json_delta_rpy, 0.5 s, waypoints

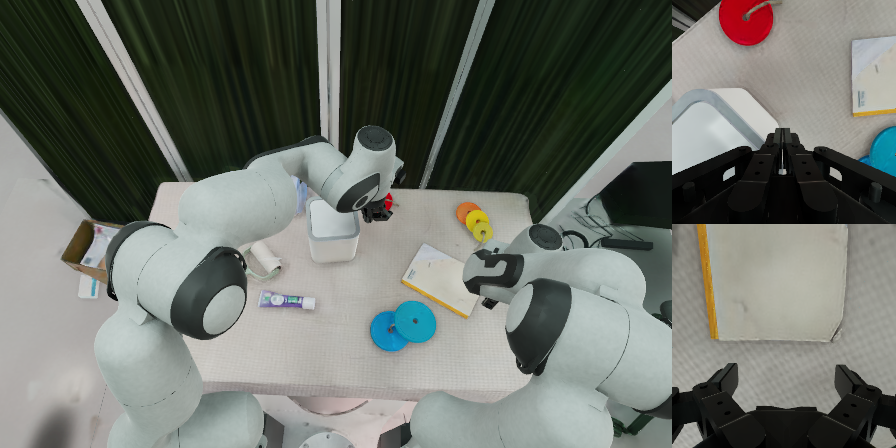R 414 -408 61, 0 0 -100, 87 -48 0, 85. L 536 -51 203, 4 -4 -100, -55 -84 1, 1. Camera -22 4 1163, 48 3 -88, 8 -100 1

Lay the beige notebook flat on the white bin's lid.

{"right": {"position": {"x": 0.0, "y": 0.1, "z": 0.2}}, "left": {"position": {"x": 3.6, "y": -59.6, "z": -46.0}, "rotation": {"roll": 1.7, "pitch": 0.7, "yaw": -33.5}, "grip": 0.00}}
